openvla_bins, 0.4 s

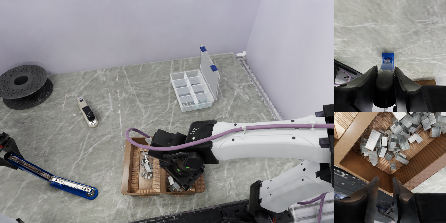R 54 205 666, -13 44 89, 69 -60 40, 21. L -451 149 673, 17 66 74, 27 -75 60, 27. Camera 711, 0 -63 -77

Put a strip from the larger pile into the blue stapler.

127 128 128 127 128 128 59 129 128 128 128 128 128 60
